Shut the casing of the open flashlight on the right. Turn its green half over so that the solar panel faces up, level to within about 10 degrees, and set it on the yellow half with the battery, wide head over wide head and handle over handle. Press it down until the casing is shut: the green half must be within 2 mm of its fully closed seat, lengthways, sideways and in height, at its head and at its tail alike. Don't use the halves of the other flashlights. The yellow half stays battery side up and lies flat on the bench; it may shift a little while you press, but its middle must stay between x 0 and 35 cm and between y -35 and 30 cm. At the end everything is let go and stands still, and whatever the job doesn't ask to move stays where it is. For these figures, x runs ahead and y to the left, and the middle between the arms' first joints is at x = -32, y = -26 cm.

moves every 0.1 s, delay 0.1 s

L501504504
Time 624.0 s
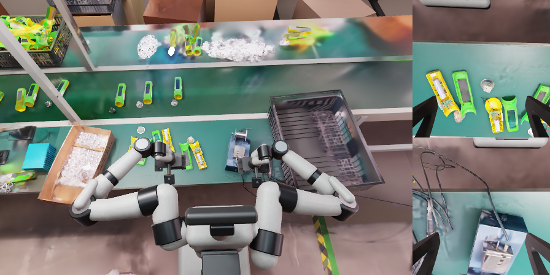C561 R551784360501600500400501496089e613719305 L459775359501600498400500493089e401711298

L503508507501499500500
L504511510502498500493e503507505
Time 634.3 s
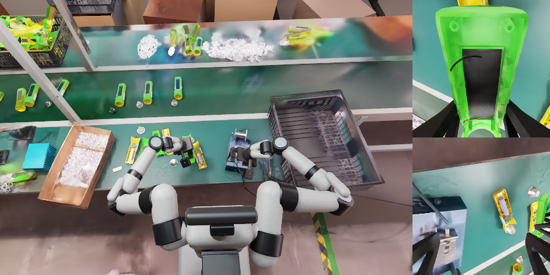C561 R530781372449586504414449501089e610721309 L476800399538588529411543485041e417742312

R486499507501501510500 L506489497500502490490
R487499505500500509500 L506490497500502490490
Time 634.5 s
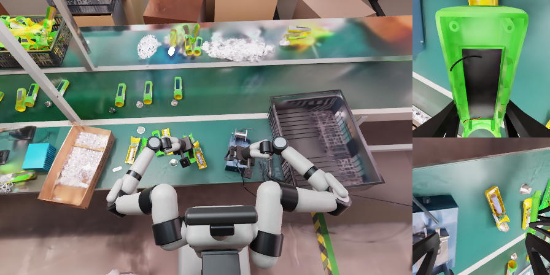C561 R528781373445583505417445501089e610723310 L477798398542586529413547486041e416742311

R488499506501500509500 L504490498500501490490
R486498506501500510500 L504491497500501490490
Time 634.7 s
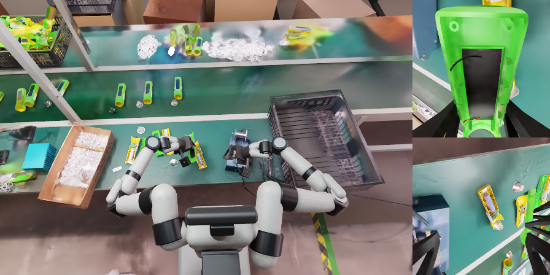C561 R526781374440580506420440501089e609725310 L479796398549583529416554488041e416742311

R486499506500501510500 L504490497500501489490
R488500505500500509500 L504491498500501490490
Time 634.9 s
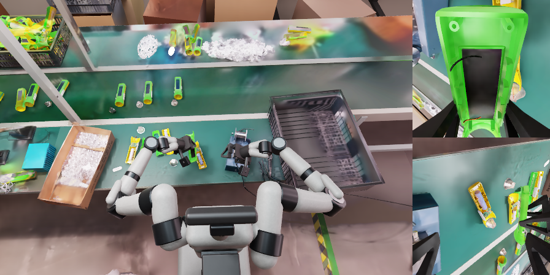C561 R523780376434575507425434501089e608728310 L480794398555579529420559489041e416743310

R488498506501500509500 L504491498500501490490
R487497507501501510500 L505489497500501489490
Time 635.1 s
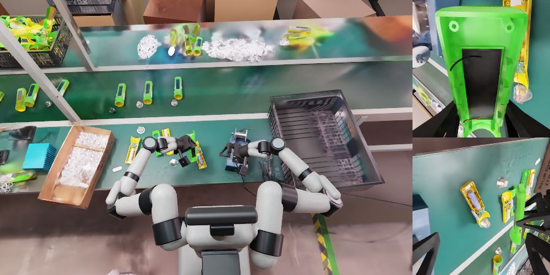C561 R521780377430571507429430501089e607731310 L481792397560575529424565490041e416743309

R485497506501501511500 L506488497500501488490
R489499503500500509500 L504492498500501491490
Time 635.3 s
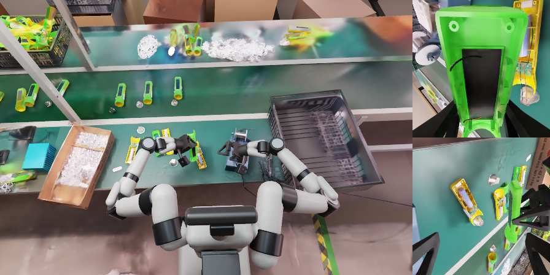C561 R518779379424564509436423502089e605735311 L482789397567569528431571491041e416744309

R490497503500500510495 L505490498501501490490
R489494506501501511495 L508486498501502487490
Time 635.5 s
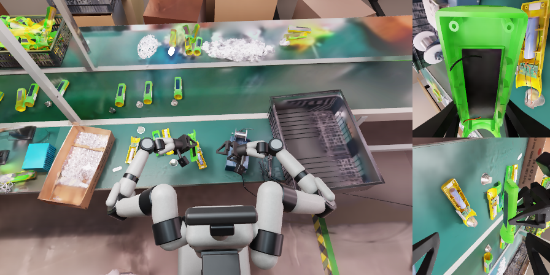C561 R516779379421561509439420502088e604737311 L483788397570566528434574491041e416745308

R487495506501501512500 L508486498500502486490
R487494504501500513496 L508486498500502486490
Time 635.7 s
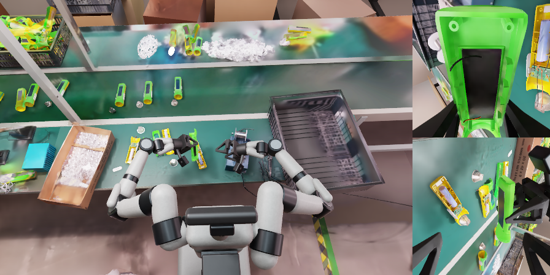C561 R514777381416554510446416502084e603740311 L484786396576559528440580493041e417746308

R489493504501501513500 L509484498501502486490
R490493504501501512500 L508485498501502486490
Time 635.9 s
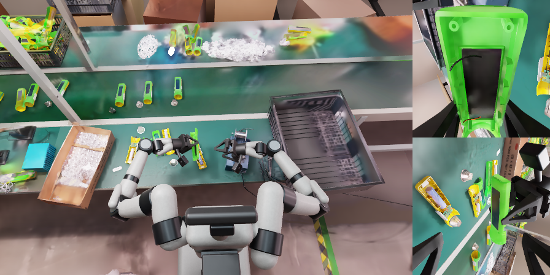C561 R512776382412546511454411502081e601744311 L486783396581551527448585494041e418748308

R490493503501500512494 L507486498501501486490
R489493503501500513494 L507486498500501486490
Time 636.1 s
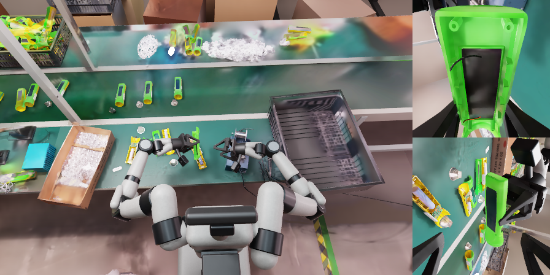C561 R510774383408538512461408501078e599747310 L487780396587543527457590496041e419749308

R489492504501501512500 L508487497500502487490
R490492504501501512494 L507486498501502486490
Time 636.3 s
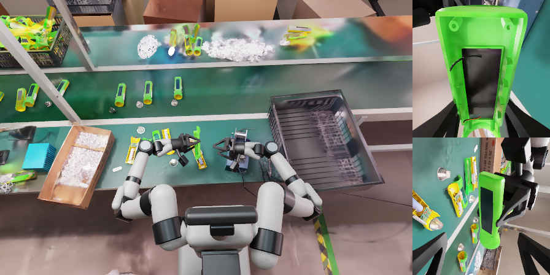C561 R508773384406530513470405501073e596750310 L489778395590534526465594497041e421751308

R490491504501501513494 L507484498502502486490
R491492504501501513500 L507486498501501487490
